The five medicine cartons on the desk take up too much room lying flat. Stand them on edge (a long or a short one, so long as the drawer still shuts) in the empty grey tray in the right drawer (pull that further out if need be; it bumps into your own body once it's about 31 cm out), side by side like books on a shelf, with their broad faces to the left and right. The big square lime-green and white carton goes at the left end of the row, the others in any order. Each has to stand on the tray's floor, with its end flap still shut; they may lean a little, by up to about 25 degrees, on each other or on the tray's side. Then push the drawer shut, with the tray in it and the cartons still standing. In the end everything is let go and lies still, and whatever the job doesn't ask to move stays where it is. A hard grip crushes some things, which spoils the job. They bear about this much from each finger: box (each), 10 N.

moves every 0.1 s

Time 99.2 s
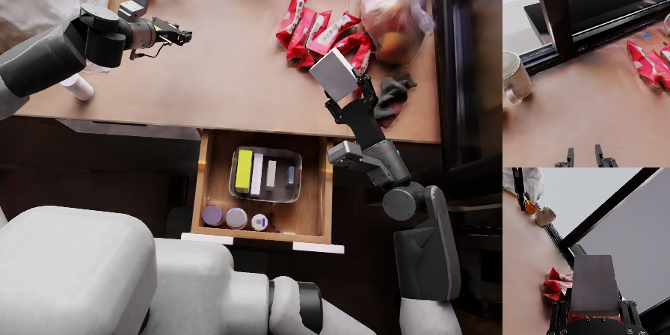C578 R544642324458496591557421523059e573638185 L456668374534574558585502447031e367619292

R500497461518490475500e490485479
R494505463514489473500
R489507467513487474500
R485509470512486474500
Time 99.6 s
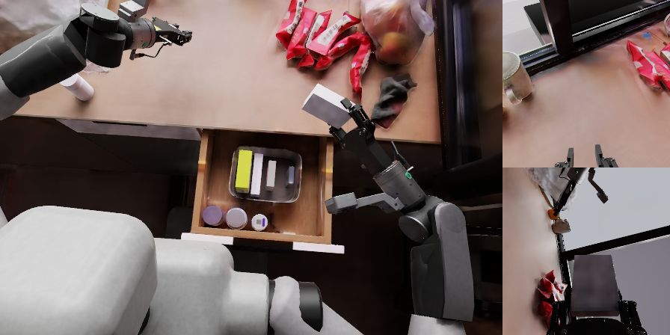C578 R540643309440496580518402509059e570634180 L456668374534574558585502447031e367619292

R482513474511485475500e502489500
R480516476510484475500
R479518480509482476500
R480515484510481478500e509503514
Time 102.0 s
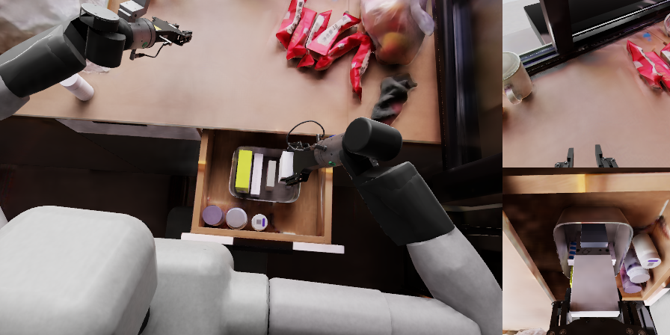C578 R519681290452588504490499401059e584625216 L456668374534574558585502447031e367619292

hold
R500507500
R499513499500501501500
R499525497
R499533497
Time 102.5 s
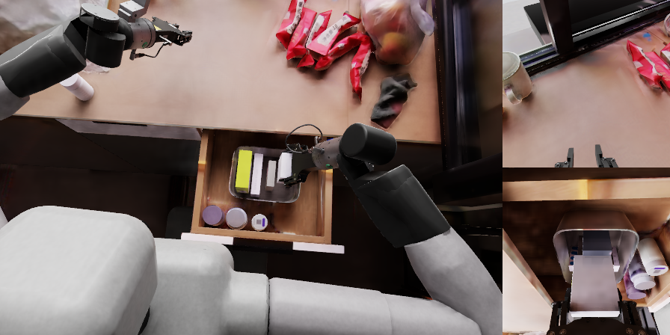C578 R518687291452587506489501401059e584624216 L456668374534574558585502447031e367619292

R499539496
R500543495
R500539493496500500500
R500535493496499500500
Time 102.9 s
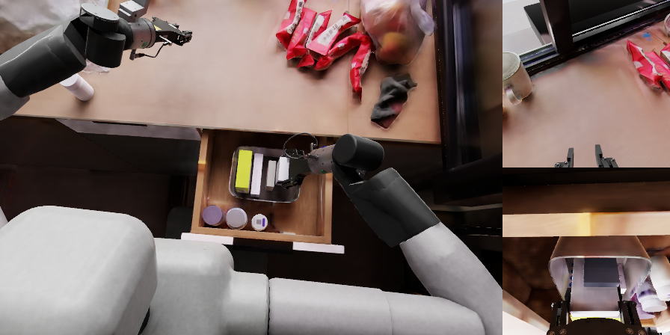C578 R519700292451587507488501401059e584623218 L456668374534574558585502447031e367619292

R499526492497499500500
R500519493
R500511494497499499500
R501505496
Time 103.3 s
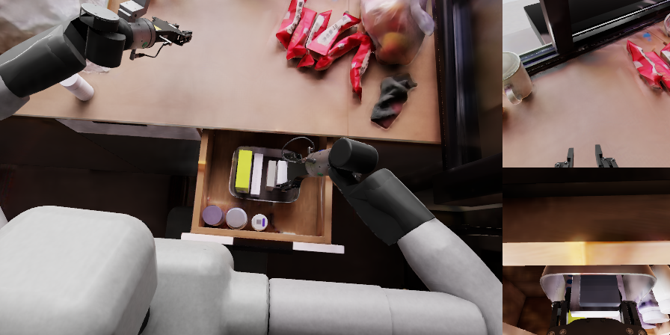C578 R518705291451587505489500401059e584622220 L456668374534574558585502447031e367619292

R501504496
R501503498
R501502499
R501501499
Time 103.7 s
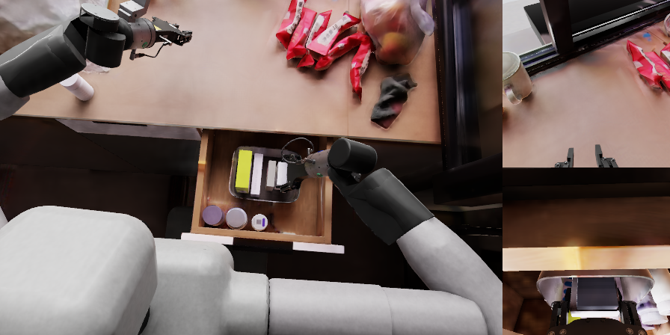C578 R518706290451587504489499401059e584622220 L456668374534574558585502447031e367619292

hold
hold
hold
hold
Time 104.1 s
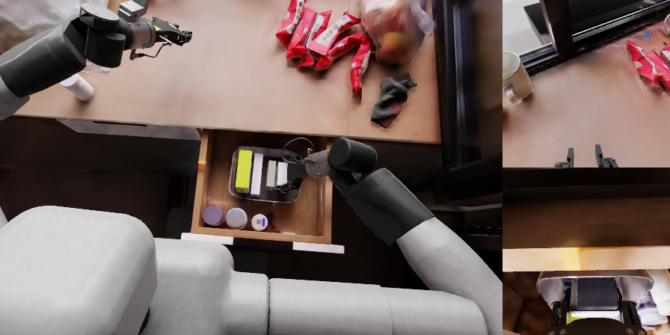C578 R518706290451587504489499401059e584622220 L456668374534574558585502447031e367619292

hold
R500500500500500500512
R500500500500500500512
R500500500500500500508
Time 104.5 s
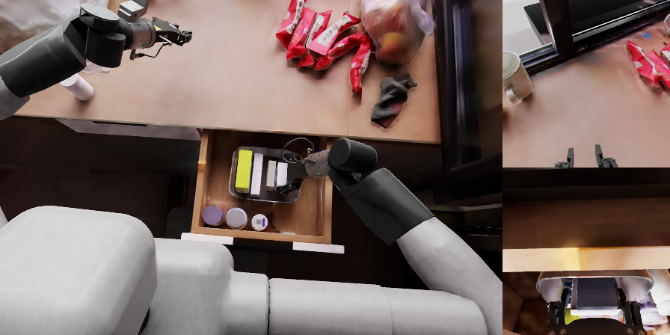C578 R518706290452587504489499401069e584621220 L456668374534574558585502447031e367619292

hold
hold
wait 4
R500495500
R500491500
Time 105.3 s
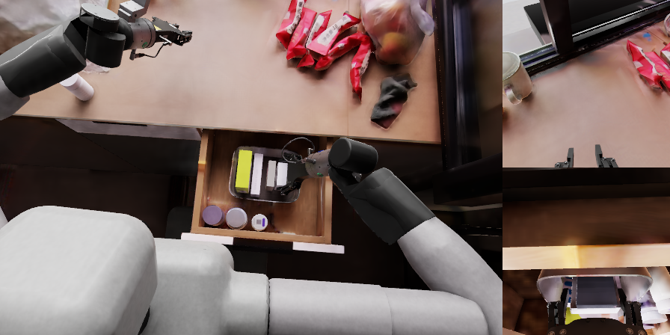C578 R518705290452587504489498401070e584619220 L456668374534574558585502447031e367619292

R500482501
R500475501e494459503
R501476501e492454504
R503483498
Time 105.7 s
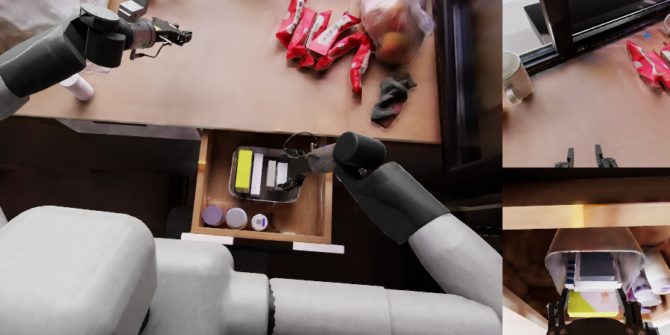C578 R518696290451587504489499401070e582608221 L456668374534574558585502447031e367619292

R501491498
R500496500
hold
hold
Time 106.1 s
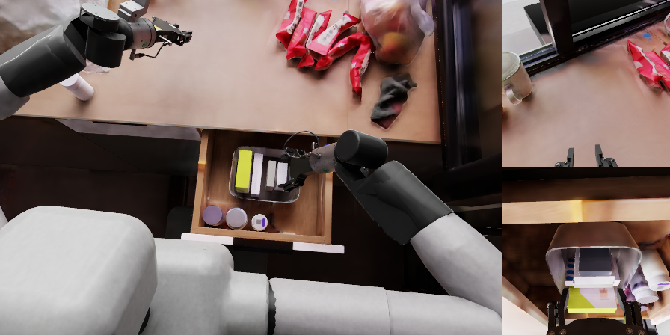C578 R519695290452588504489499401070e582605221 L456668374534574558585502447031e367619292

hold
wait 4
R499499501497507503460
R498498502494513505460
R499499503490520505460
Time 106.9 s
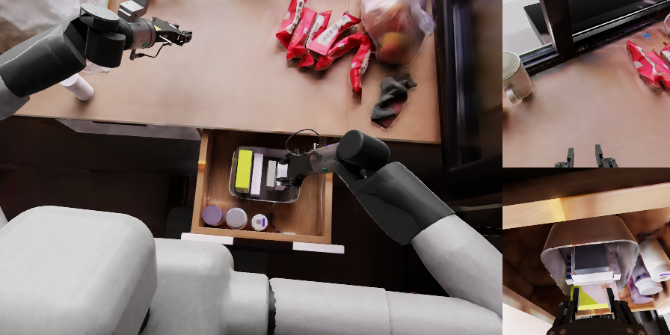C578 R517694290448585505476491403033e582605220 L456668374534574558585502447031e367619292

R498498504488525507462
R499499503487527507474
R501500503486529506490
R502500501485529505500
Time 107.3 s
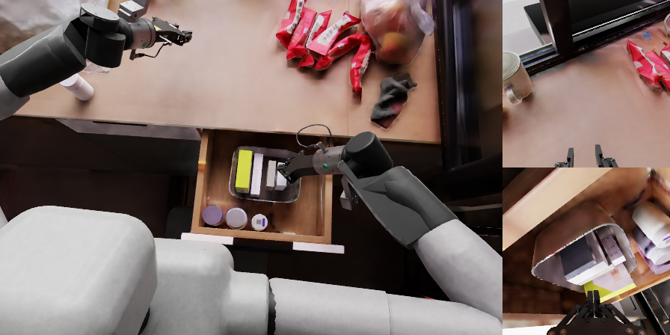C578 R516693292442581511441469425000e581605218 L456668374534574558585502447031e367619292

R502501499485529504500
R502501498485528503500
R503501495484527503500
R503501493484525503500
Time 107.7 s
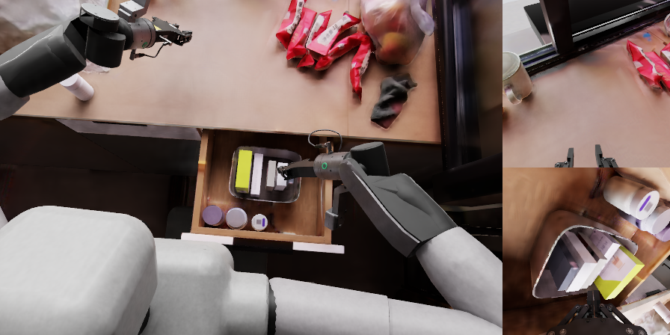C578 R517694291443581517420451465000e580602216 L456668374534574558585502447031e367619292

R503502492483524503500
R503502489482523503500
R503502486481522503500
R503503483480522503500e496490498
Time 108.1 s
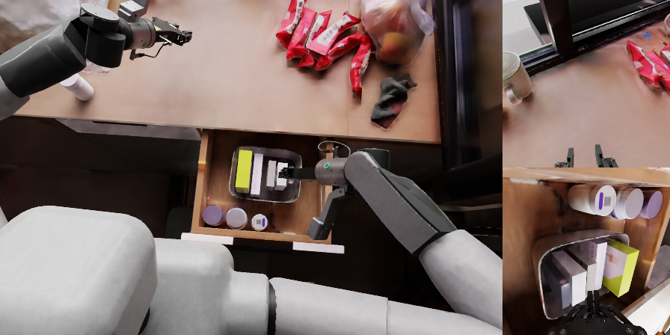C578 R517694287444582515418443510000e578596216 L456668374534574558585502447031e367619292

R503502481479521503500e496492498
R500499479478520505500
R501500477476520505500
R501501473474520505500e493486506
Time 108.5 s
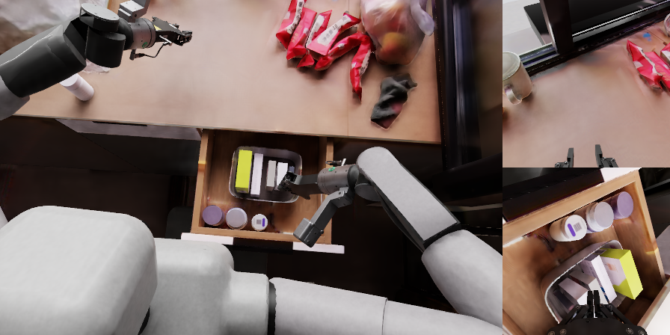C578 R517693278441581505433448553000e575590217 L456668374534574558585502447031e367619292

R501500471473519506500e495490504
R498497471473518508500
R498498469473517508500
R498498466472516508500e496493510
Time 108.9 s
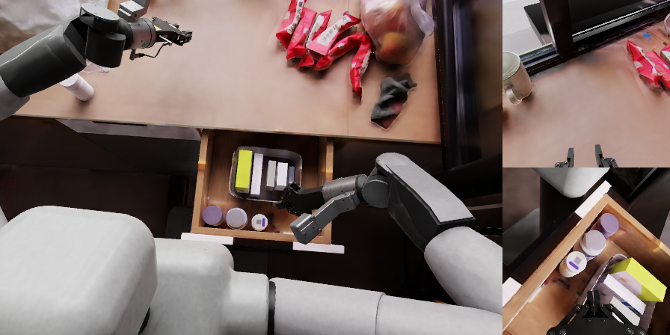C578 R515691266431572491457469585000e572585221 L456668374534574558585502447031e367619292

R497497465471516509500e501501504
R493495468472516511500
R492495468472516511500
R493495467472517510500e503504504
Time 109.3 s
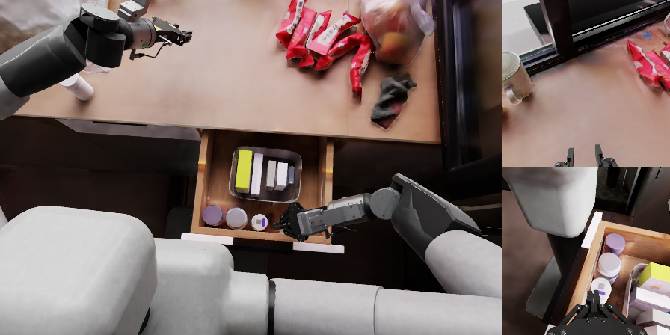C578 R512688253418554483483504598000e572585225 L456668374534574558585502447031e367619292

R493495468472518511500e505508499
R491494472475519512500
R491496474475521511500
R492497476477523511500
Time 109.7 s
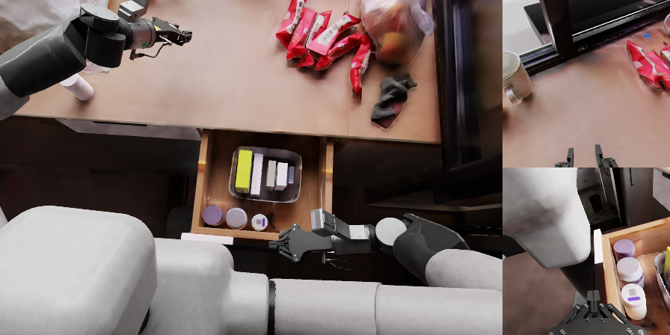C578 R509686242407535494508538592000e574587225 L456668374534574558585502447031e367619292

R492497477478524511500e506511495
R493500480481527510500e507512491
R494502485484530508500
R497504487487529506500
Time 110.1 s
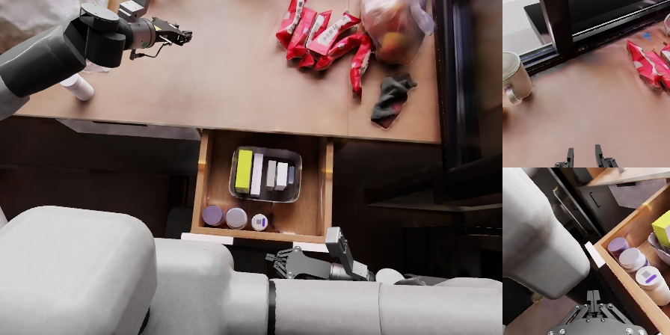C578 R507686236406525525535561571000e577592224 L456668374534574558585502447031e367619292

R499505487489528505500
R499506490492524504500
R499506491495519503500e509522487
R499504495497510502500e504512488
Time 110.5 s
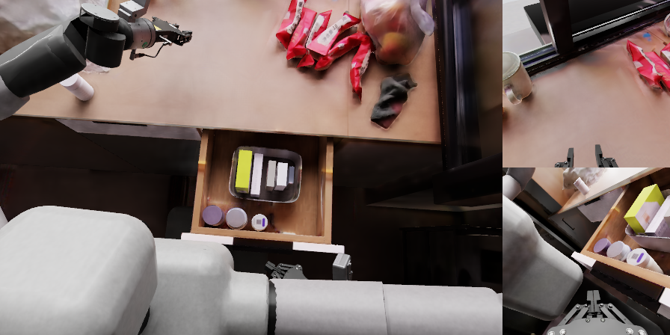C578 R507688232417524550551569551000e580600222 L456668374534574558585502447031e367619292

R499501499500503501500
hold
hold
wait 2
R498509501
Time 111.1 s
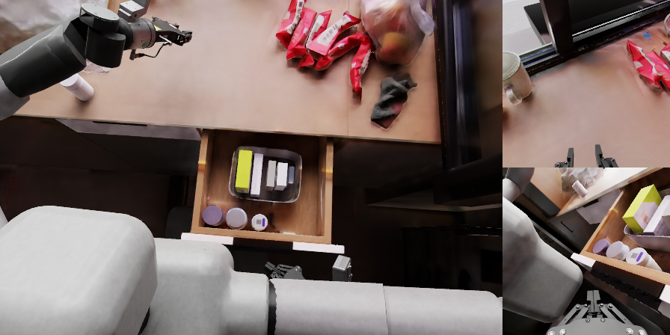C578 R507689232418524552552569550000e581602221 L456668374534574558585502447031e367619292

R496518502
R494527503
R492532504
R492531506
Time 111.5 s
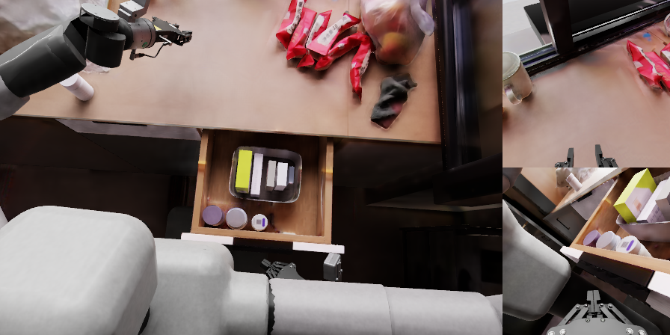C578 R504700234418524552552569550000e583612219 L456668374534574558585502447031e367619292

R493528508
R495520511
R496512514
R500505517
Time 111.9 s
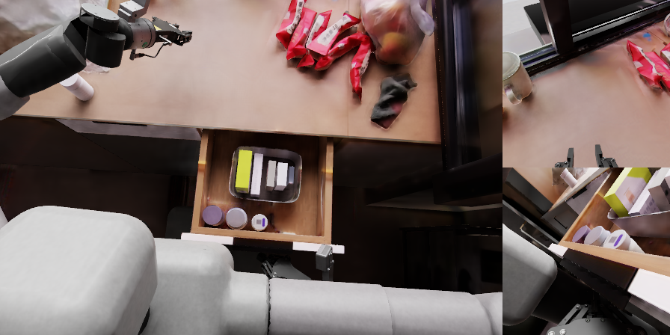C578 R503707238418524552552570550000e584620218 L456668374534574558585502447031e367619292

R501501519
R502499523
R502499528
R504499539502503498500
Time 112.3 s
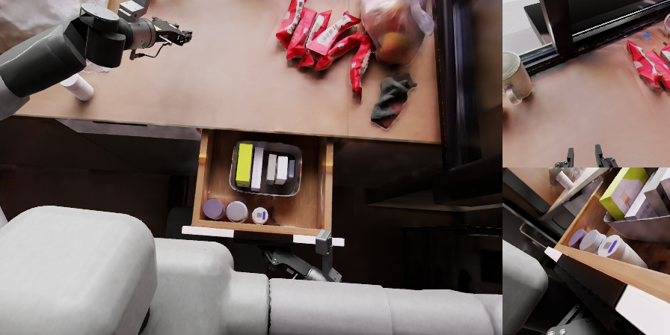C578 R503708247418524551551570549000e584618218 L456668374534574558585502447031e367619292

R504498543503503498500
R505498547504505497500
R505498550505506496500
R505498552506507496500
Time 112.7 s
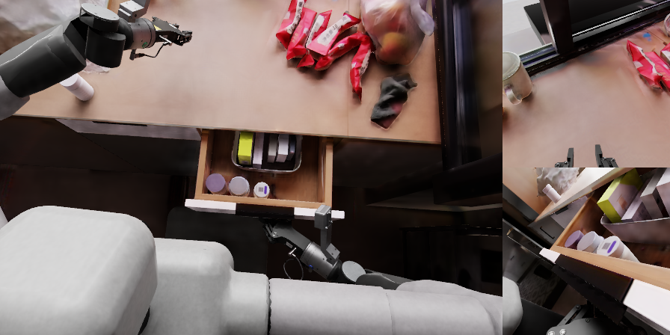C578 R504708264422526557558565549000e584618218 L456668374534574558585502447031e367619292

R505497552506507496500
R504497552506508496500
R504497552506508496500
R504497551506507497500
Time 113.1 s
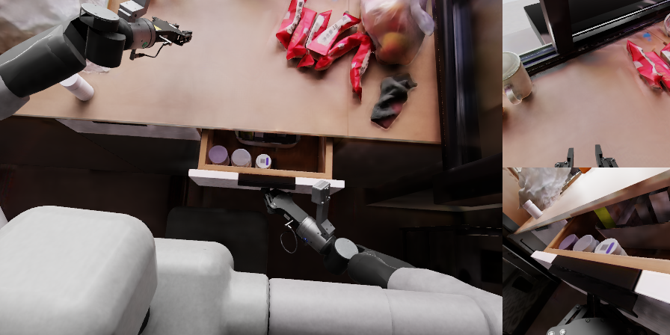C578 R506708284430526567567558546000e584622218 L456668374534574558585502447031e367619292

R504497551506507497500
R504497550506507496500
R504496548505506496500
R504496543504504498500
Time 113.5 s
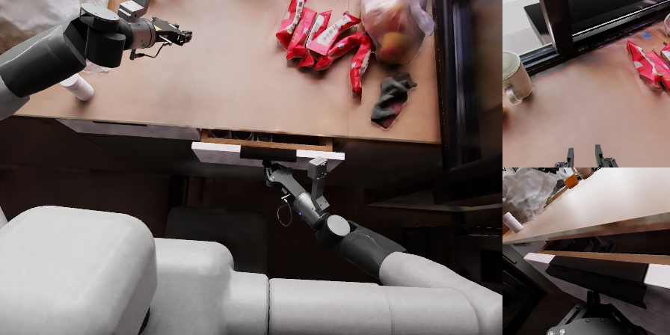C578 R507708303438526574573552544000e584629220 L456668374534574558585502447031e367619292

R504496539504503499500
R503497533503503499500
R503497527
R502497520
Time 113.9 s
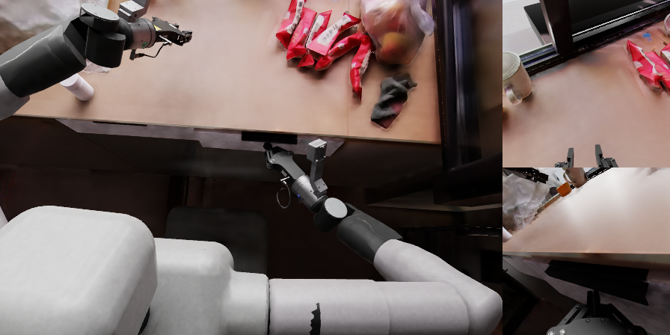C578 R508708314440525576575550543000e584634222 L456668374534574558585502447031e367619292

R502497516
R501497512
R501497509
R501498506
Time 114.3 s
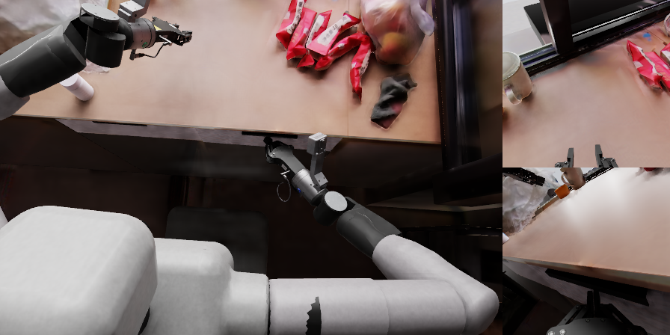C578 R508708318440524576575550543000e583636222 L456668374534574558585502447031e367619292

R501498504e499504496
R500498498e500501495
R500499491
R499501482
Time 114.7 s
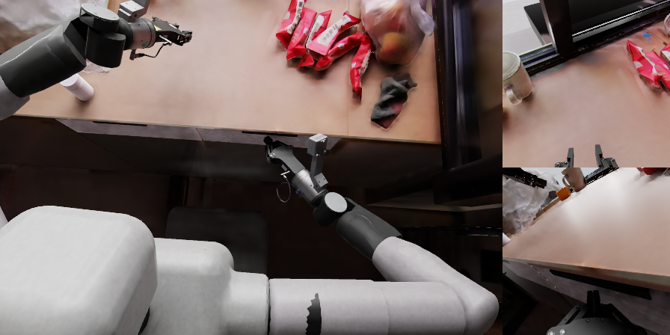C578 R508707316440523577575550543000e583636221 L456668374534574558585502447031e367619292

R499501478
R499502477
R499502478
R499502486
